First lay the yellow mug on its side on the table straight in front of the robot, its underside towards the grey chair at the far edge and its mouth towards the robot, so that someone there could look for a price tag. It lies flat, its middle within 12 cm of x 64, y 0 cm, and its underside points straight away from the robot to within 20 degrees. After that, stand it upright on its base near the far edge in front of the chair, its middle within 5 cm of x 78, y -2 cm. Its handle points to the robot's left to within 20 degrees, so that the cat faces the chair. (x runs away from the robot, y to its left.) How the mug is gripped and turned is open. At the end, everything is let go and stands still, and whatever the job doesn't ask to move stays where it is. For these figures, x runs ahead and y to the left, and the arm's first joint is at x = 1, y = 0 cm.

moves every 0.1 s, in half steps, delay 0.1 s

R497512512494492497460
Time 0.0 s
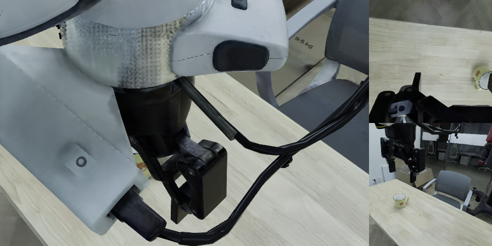C546 R491598322496599513427488568085e391501259

R492522523490484495460
R488540545483470490463
R485556559477462486472
R490550547481468488481
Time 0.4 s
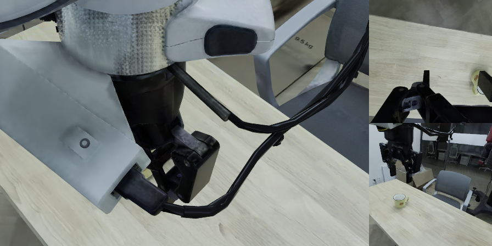C546 R490601325497600509422492562060e393501261

R489554549479468486489
R491556549479466486500
R494546544483470486500
R489552551481468486500
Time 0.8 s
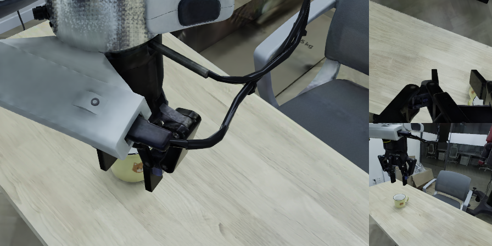C546 R487608334502600498412503548044e397500266

R489556555479468486500
R492548547481472488500
R489552555481470488500
R490554561479468486500
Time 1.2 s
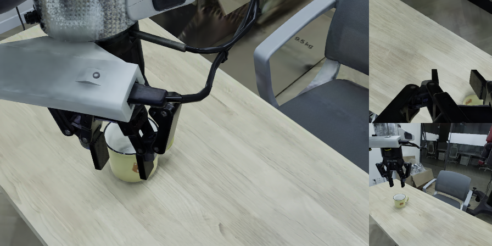C546 R485616341508599489406511532044e401500273

R495544554483474486500
R494548562481472486500
R496552566481468486500
R501544558483472488500
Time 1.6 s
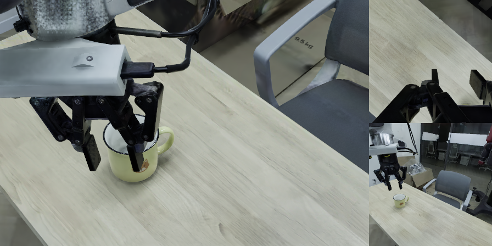C546 R482623348516597481403519515044e405501280

R498548566483472488500
R498552570481468486500
R500544562483474488500
R496550568483470488500
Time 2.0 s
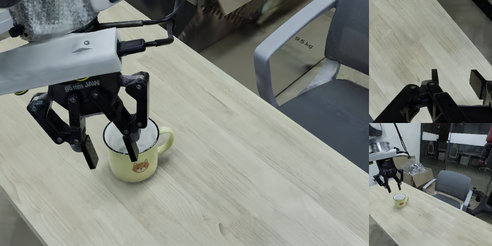C546 R480630356525594475403525497044e410502288

R495554572481468486500
R498546562483474488500
R494550568481472488500
R494552570479470486500
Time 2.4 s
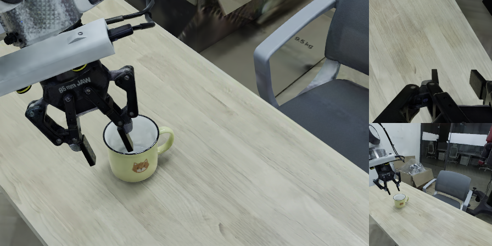C546 R478638365534590473407529479044e415506298

R497542558481474486500
R494546562479472486500
R494548566475470486500
R497540558479474486500
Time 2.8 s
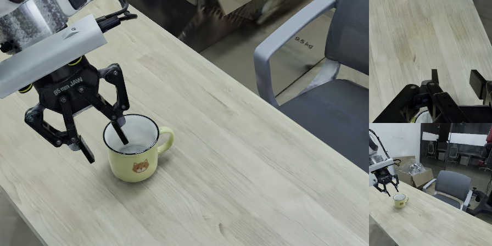C546 R475645374543585471413531462044e418510308

R494546564479474486500
R494550568477470484500
R499542558481474484500
R494546564479472484500
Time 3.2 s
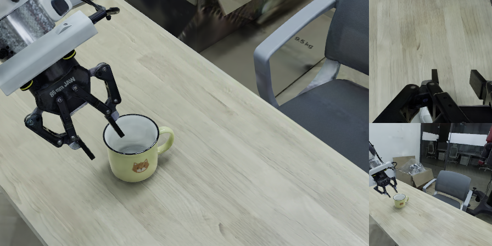C546 R473652382553580471422531445044e420517317

R494550568477470484500
R496540560479474486500
R497540558479474486500
R499536554481474488500
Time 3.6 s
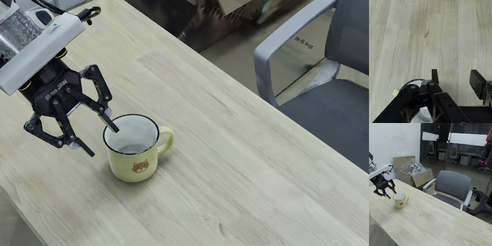C546 R470660390561574472433530432044e420524327

R502530548483476488500
R504524543483478488500
R507514531487486491500
R508510527489488491500
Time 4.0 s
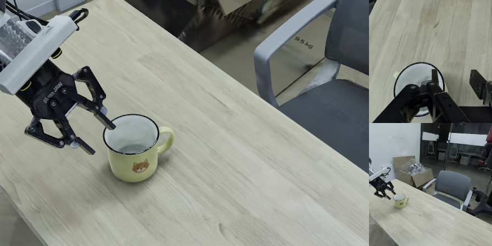C546 R469665396567570475443527423044e419530333

R508506523489488491500
R508506523489486491500
R506506521489486491500
R506508521491488491500
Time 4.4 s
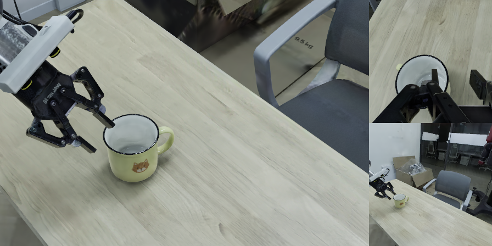C546 R468667399570567476448526419044e418533335

R506508521491488491500
R508504517491490493500
R509500513493492493500
R511496509495496493500
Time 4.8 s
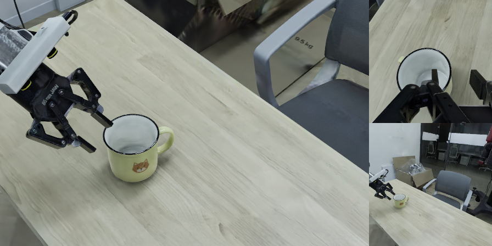C546 R468669401572565478452524415044e418535337

R511494507497498494500
R512492505497498494500
R510492505496498496500
R508494503
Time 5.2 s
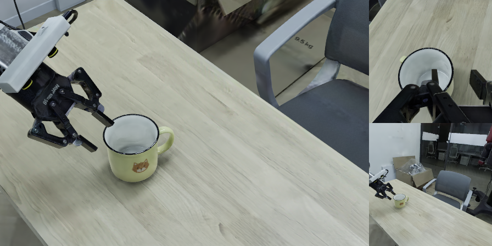C546 R468669402573564478453524415044e417536338

R504498502
hold
hold
hold
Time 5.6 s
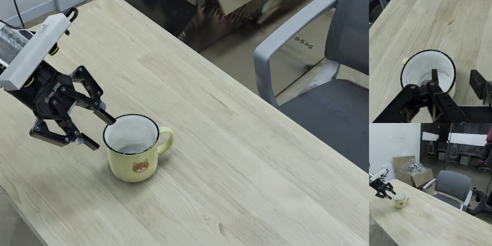C546 R469668402574563477454523414044e417536338

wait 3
R506510497
R513522495
R523538490500502500500
R531552491
R531554493
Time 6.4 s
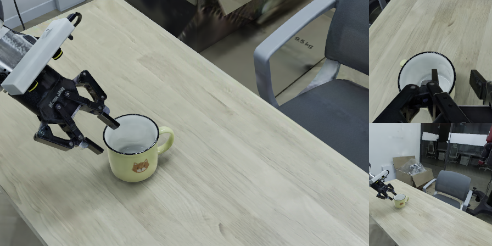C546 R471670401575562476454522414044e418538339

R528554497504504502500
R518544502508504505500
R512534505508502505500
R505524507508502505500
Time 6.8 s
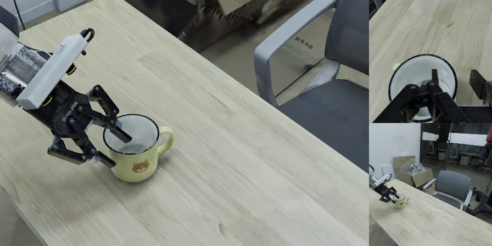C546 R476676399575561474454521414044e419542341

R502518504508502505500
R500516504508502505494
R500514504508502505494
R500514504508502505460
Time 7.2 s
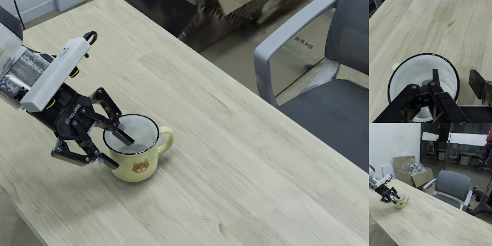C546 R476677399575560474454521414040e419543342

R500514504508502505462
R498512504508502505465
R500510502508500505474
R500508500506500505483
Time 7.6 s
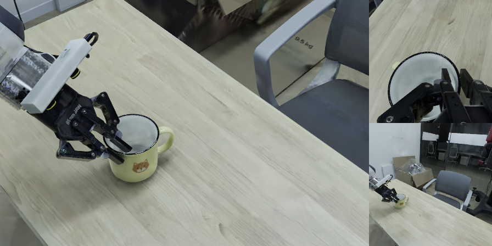C546 R476678400575562475453522415015e420544342

R498506498504500502489
R496488496506502505489
R495470493508506505489
R499462490518514504490
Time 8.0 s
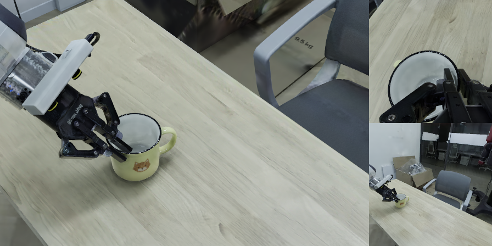C546 R477678401575562476453525415011e420543342

R499456484526522504490
R504450474534530503490
R509446471538534503490
R513444467540536504490
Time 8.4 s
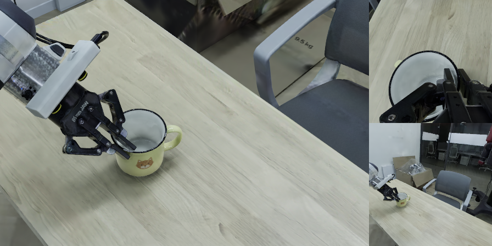C546 R479677401571567478444534424011e422541340

R517446465542538504490
R521448464542538504490
R523452464542538504490
R523456466542538502490
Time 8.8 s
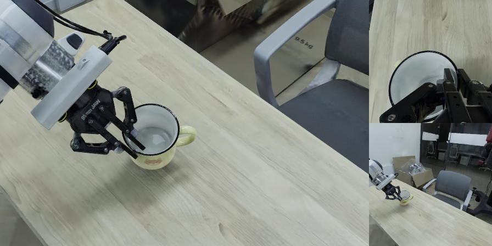C546 R483674399566573482432547444011e425536335

R521458470542540502490
R520460474542538502490
R520462476542538502490
R524464478542538502490
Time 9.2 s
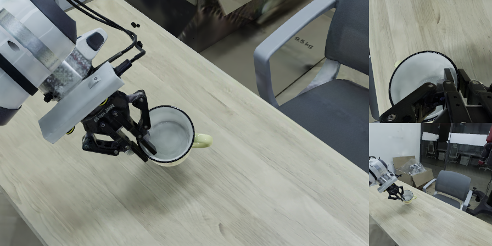C546 R487673397561578486422555470011e428533332

R526466480542536500490
R530468483542536500490
R530470485542536500490
R529474487540536500490
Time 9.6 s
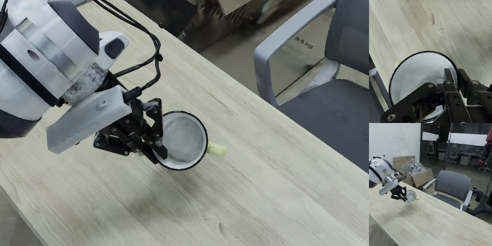C546 R492674395557582493418557498011e430532329

R531474489540536500490
R533476491540536498490
R535480493542534498490
R535484495542534500490
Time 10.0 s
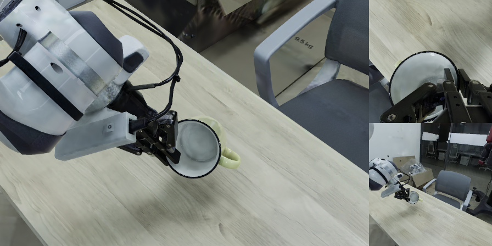C546 R497674394555584500419553525011e433532328

R537490495542536500490
R540496498542536500490
R542500504542536500490
R545504512542536500490
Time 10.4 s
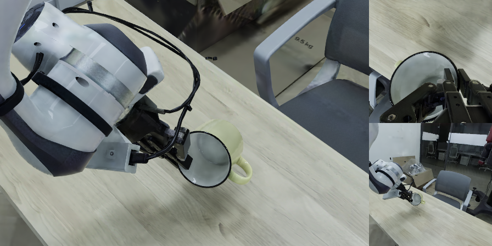C546 R502675393554584509425543550011e435533327

R550506519542534498490
R550508525542534498490
R546510526538530498490
R540504526530524497490
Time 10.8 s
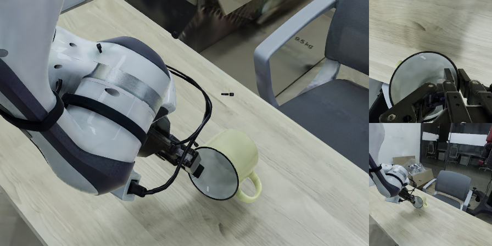C546 R506679392555582516436529571011e437536328

R532502527524518496490
R525500528518514496490
R519500530516510495490
R519498530516508495490
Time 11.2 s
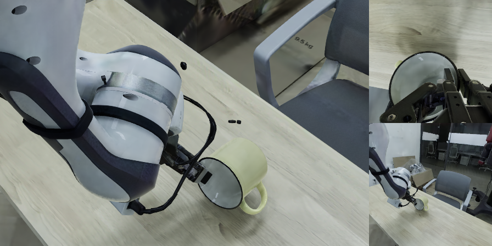C546 R509682392556581519444520580011e440540329

R520498528514508495490
R522496526513508493490
R522490524511506493490
R520484524507502491490
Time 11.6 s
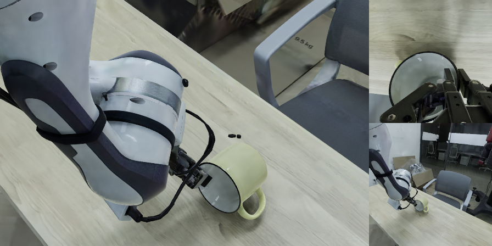C546 R509685393555580521447514584011e442542330

R520480522505500490490
R518478522503500490490
R518476522503500490490
R518476520503500490490
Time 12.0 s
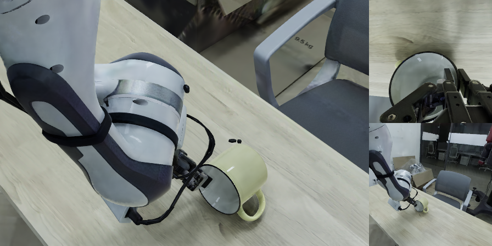C546 R510686394555580522448513584011e442543330

R516478518501500492490
R511484509501500494490
R506490503
R500494498
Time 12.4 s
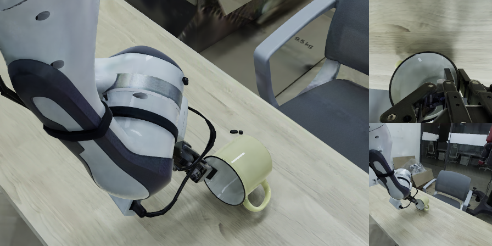C546 R512684396558578523448514585011e442543330

R498494496
R498496496
R498496496
R498502496496500500490
R496508496494502499490
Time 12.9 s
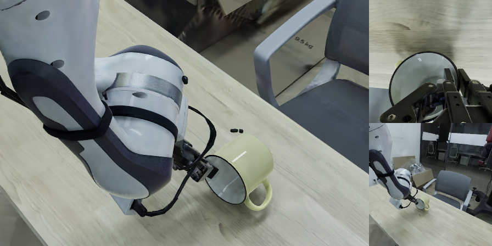C546 R512684396559578523448514585011e442543330

R496512496494502499490
R496518496492504499490
R494524495492504499490
R494526495492504499490
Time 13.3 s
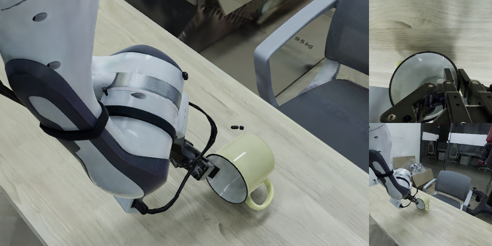C546 R513683396559578521449516584011e442543330

R492532495494504499490
R492534497
R494530499
R496532502
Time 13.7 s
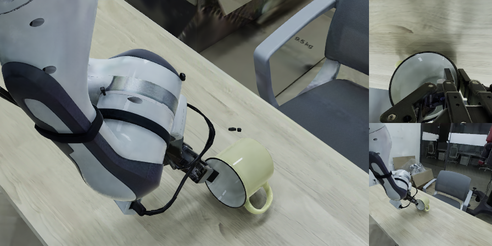C546 R512686396560578519450518584011e442544330

R498532504
R499528506
R499530508
R501532508
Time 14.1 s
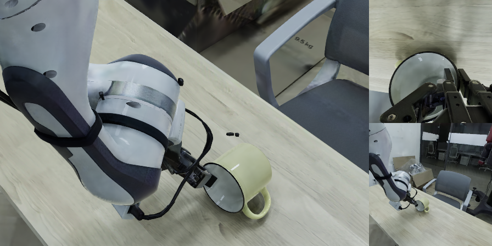C546 R512688395560578518450519584011e442545331

R501530510
R503534510
R501536510
R501536508
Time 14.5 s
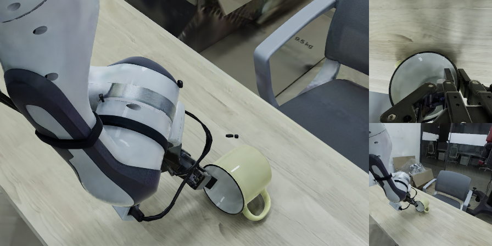C546 R512689395560578518450520584011e443546331

R500500500500500500490
R500500500
hold
hold
R500500500500500500534
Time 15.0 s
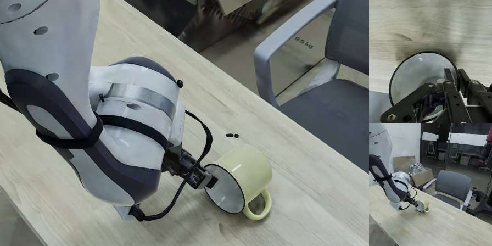C546 R512689395560578518450520584011e443546331

R500500500500500500534
R500500500500500500532
R498506498500500500523
R494512495498500502515
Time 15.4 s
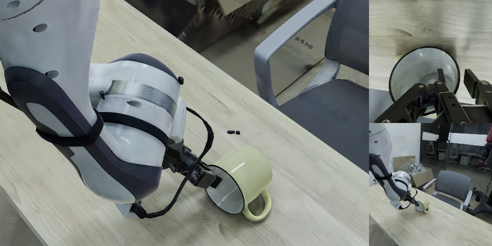C546 R513687396561577518450520584034e442545331

R492512495498500502507
R492514495
R492514495
R494512495
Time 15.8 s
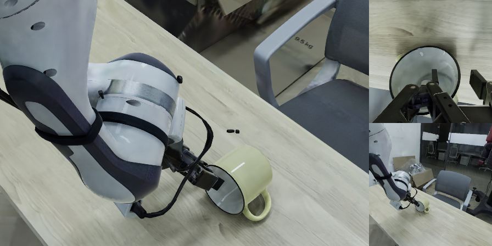C546 R513687395561577518450520584045e442545332

R496510498
R498506500
hold
hold
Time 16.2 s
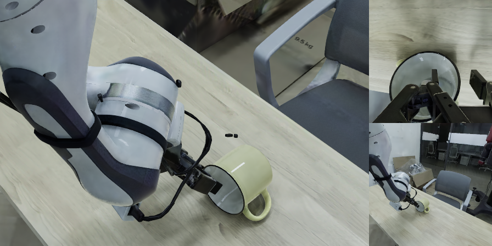C546 R512689395561578517450520584045e442546332

hold
hold
R502498502
R502498502
R502498502
R502498504
R502498504
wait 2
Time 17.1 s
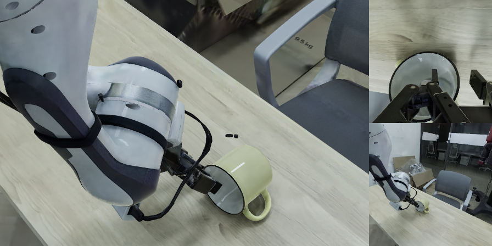C546 R512689395560578517450520584045e442546332

hold
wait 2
R500500500500500500460
R500500500500500500460
R500500500500500500460
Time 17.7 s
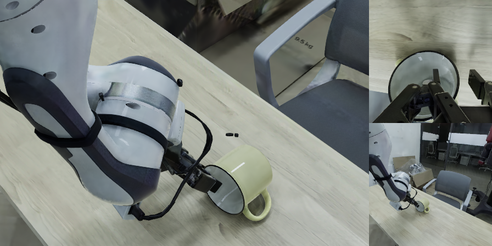C546 R512689395560578517450520584037e442546332

R500500500500500500468
R500500500500500500477
R500500500500500500485
R500480502502504502490
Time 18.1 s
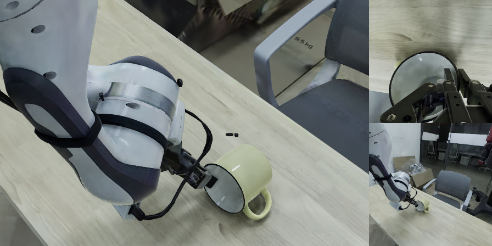C546 R512689395560578517450520584011e442546332

R502458502503508506490
R503442508509516515490
R505426511512522519490
R513418511516530524490
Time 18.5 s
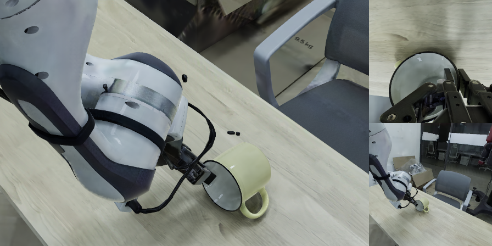C546 R511687397557581516454515587011e442545331

R515416509518534528490
R511420507517536532490
R508426503517536534490
R508430501515536534490
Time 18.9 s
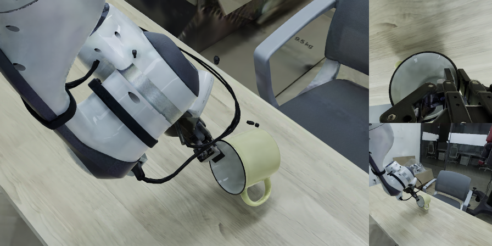C546 R515678402547587515469500595011e445541326

R508434497513538533490
R509438495511538533490
R510440499511540533490
R514444503511538533490
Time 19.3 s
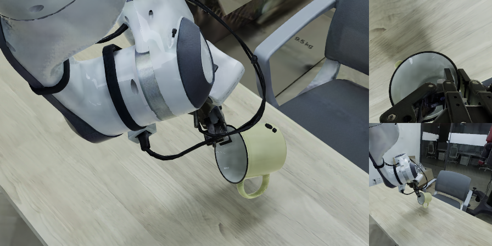C546 R518670404534593517489486598011e451539318

R518446506511538533490
R520450506513538535490
R521456508513538535490
R523462508513538535490
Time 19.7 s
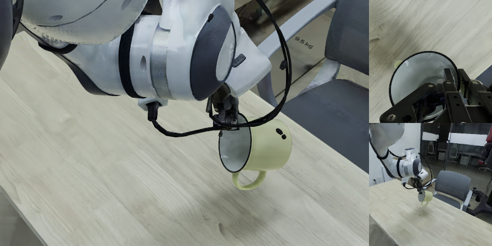C546 R521664405522596520512477597011e456538312

R523470512513538537490
R525476512515538538490
R525478514514538539490
R527480515514538539490
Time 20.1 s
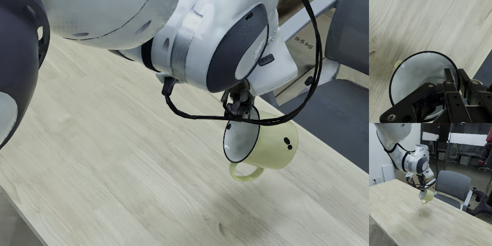C546 R526659406510596525535473590011e460540307

R527480513516538540490
R527482513516540540490
R527484513516540540490
R525486510516540542490
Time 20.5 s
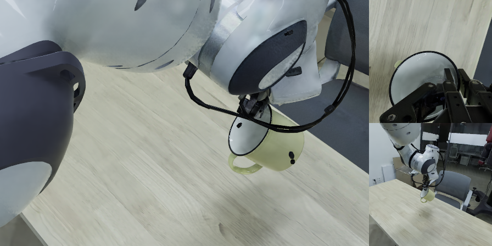C546 R531658407499594533556473578011e464545304

R525488512516540542490
R523490510518542544490
R523492510518542544490
R523496508518542544490
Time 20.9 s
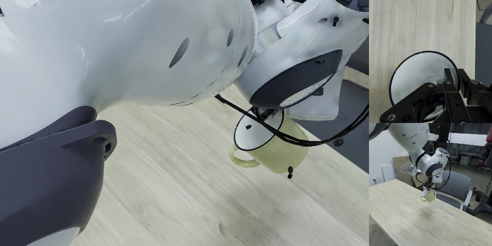C546 R536658407492590543574477563011e468551301

R523498508518540546490
R521500508518540546490
R521500508520540546490
R522502506520542546490
